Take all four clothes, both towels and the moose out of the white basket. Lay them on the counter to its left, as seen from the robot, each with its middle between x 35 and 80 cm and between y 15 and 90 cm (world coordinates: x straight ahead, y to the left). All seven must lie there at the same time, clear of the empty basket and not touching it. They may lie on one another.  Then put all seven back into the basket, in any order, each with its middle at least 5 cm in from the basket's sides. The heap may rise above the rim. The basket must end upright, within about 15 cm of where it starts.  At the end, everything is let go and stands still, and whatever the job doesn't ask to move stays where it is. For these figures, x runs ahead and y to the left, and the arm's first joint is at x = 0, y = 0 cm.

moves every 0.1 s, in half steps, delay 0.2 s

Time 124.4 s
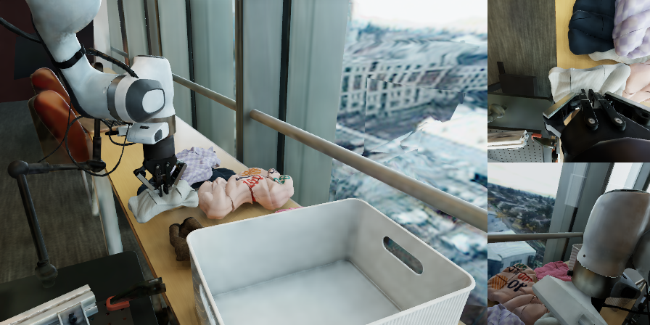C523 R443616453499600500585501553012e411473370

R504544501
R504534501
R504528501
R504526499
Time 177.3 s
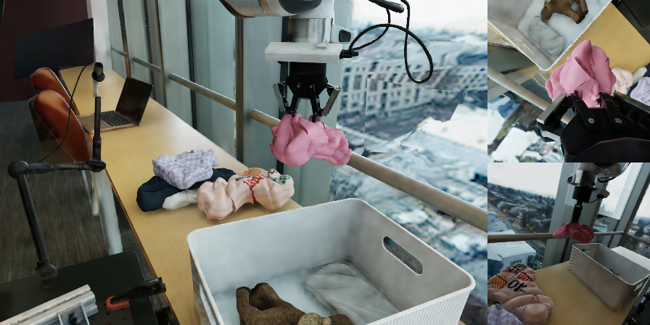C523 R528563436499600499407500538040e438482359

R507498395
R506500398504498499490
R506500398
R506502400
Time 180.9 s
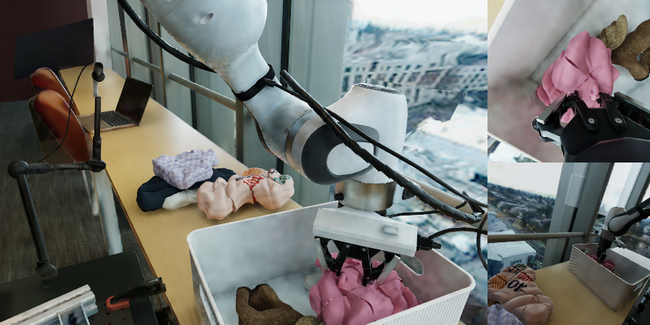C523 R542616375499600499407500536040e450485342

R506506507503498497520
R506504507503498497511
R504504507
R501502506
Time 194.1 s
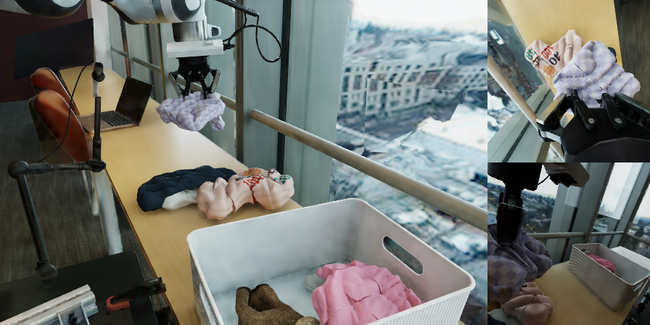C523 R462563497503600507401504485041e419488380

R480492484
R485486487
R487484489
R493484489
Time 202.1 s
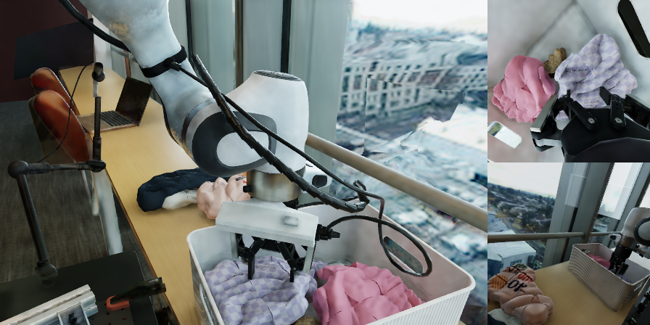C523 R507611374500600501404500529068e430465339

hold
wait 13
R496500499
R495500497
R495502497
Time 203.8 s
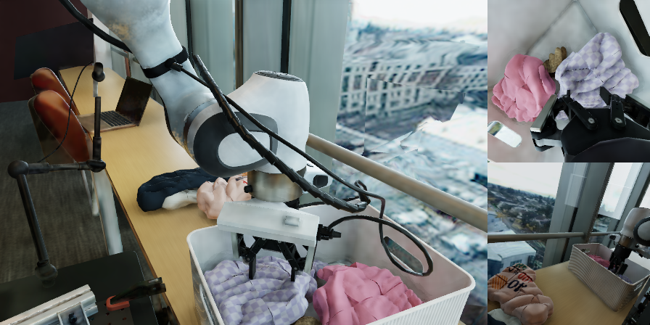C523 R507611375500600501404500529068e430465339

R496452499498500500495
R498402500498500500495
R491358515
R483332525
R469344551
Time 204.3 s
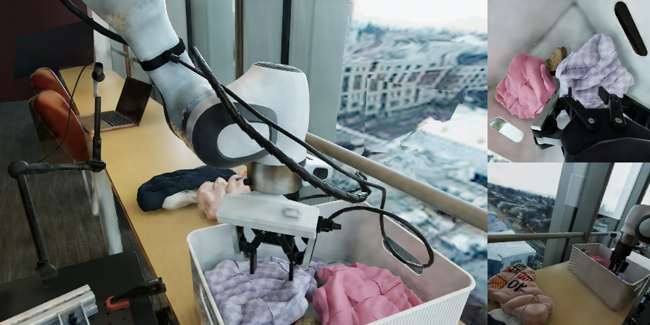C523 R507606375500600501404500529063e427463338

R458368574
R455414585498494500500
R457450587498484499500
R471478565498484499500
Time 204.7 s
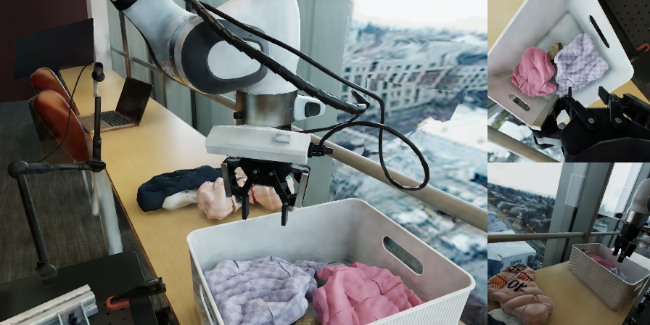C523 R503583384500600502404500528063e414456333

R476494561498482499500
R477498565498478499500
R481500564500478498500
R481500575499478496500
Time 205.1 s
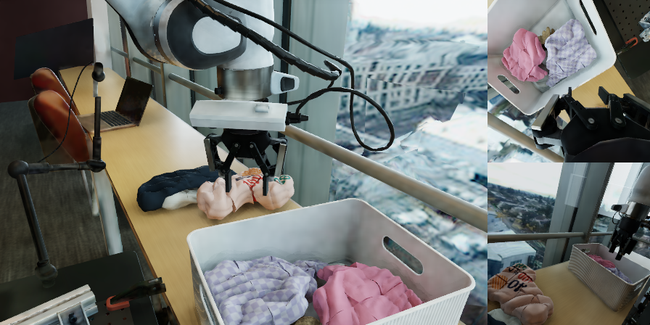C523 R496578396501600503402501519063e410455333

R482500578499478496500
R482502587501480496500
R483506591501480496500
R486510594501480496500
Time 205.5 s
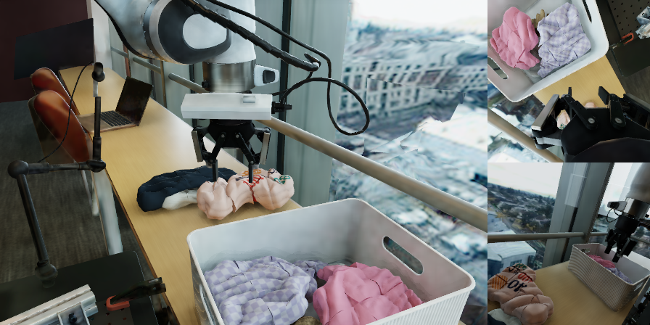C523 R489577406502600504400501509063e409455335

R486512596501480496500
R487512598501482496500
R487512598499482494500
R489512599499482494500
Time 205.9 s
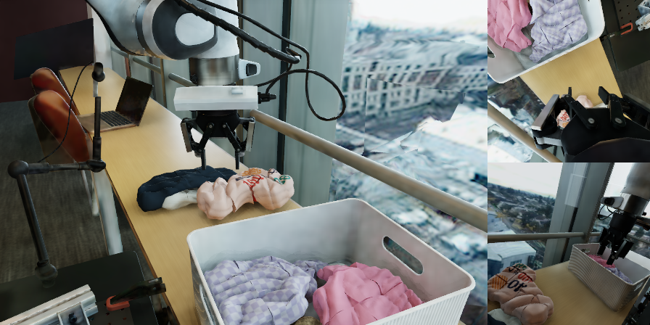C523 R482577419502600506400502499063e409456338

R489512599499482494500
R489512599501484494500
R489512599501484494500
R487512600501484494500
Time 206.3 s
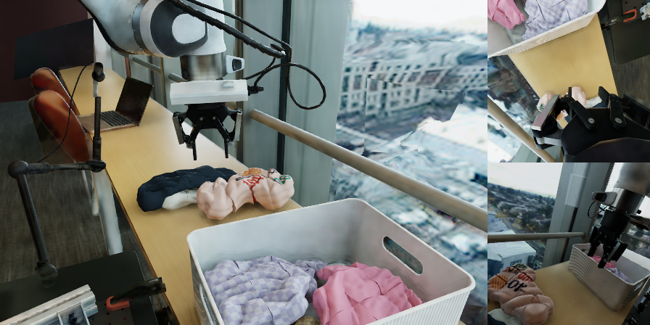C523 R476576432502600508401503489063e410458343

R488514602501484494500
R486514604499486494500
R486514604499486494500
R486514604499486494500
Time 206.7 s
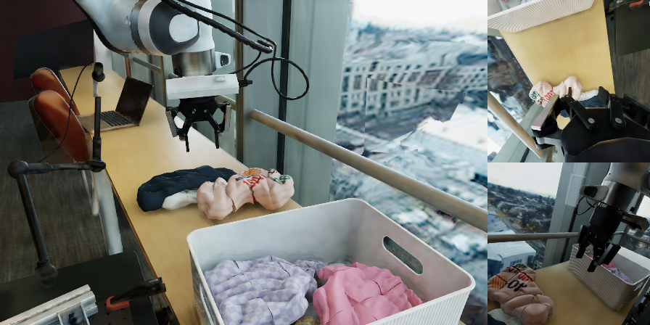C523 R470576445503599510402505480063e412460348

R486516602499486496500
R485516600499486496500
R487516598497486497500
R487514598497484495500
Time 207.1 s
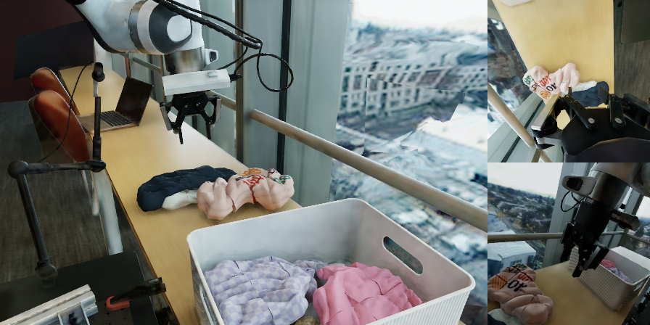C523 R464576460504599513404507471063e413463354

R485514598497484495500
R483514601497486495500
R485516600497486497500
R485518600497486497500
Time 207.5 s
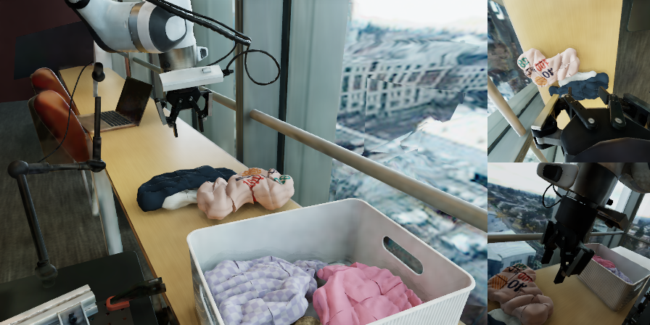C523 R458576473504599514408509463063e415468360

R487518600497486495500
R487520600497484495500
R488520602497484495500
R491520597497484495500
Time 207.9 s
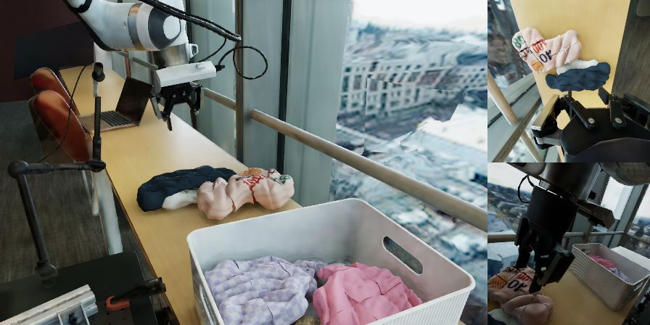C523 R451575486504599516411510455063e415473368

R497520587497486495500
R502520576497488495500
R513520552497492495500
R517520543497494495500
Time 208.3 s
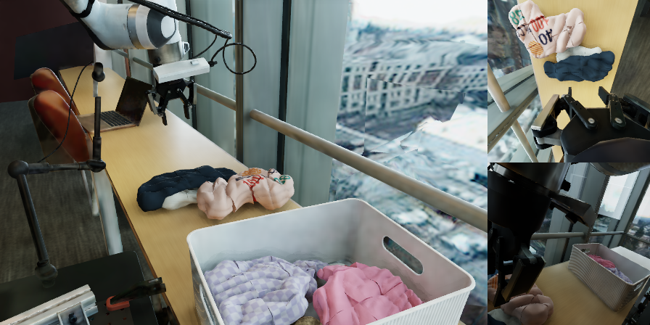C523 R445575499503599517415512449063e415480375

R519520536497494495500
R516518533495494495500
R516520531495494497500
R515520527495496497500
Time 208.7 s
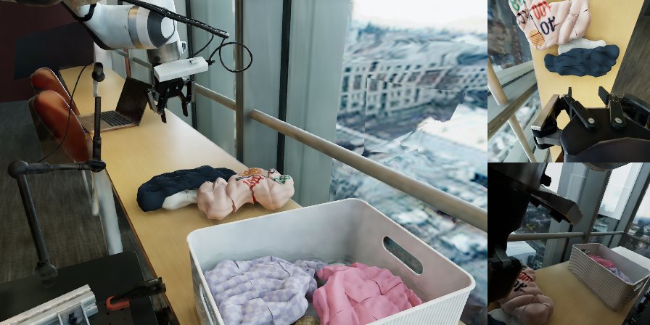C523 R443575505503598518417513446063e415485379

R517520527497496495500
R518522524497496495500
R518522522497496495500
R520520516495498495500
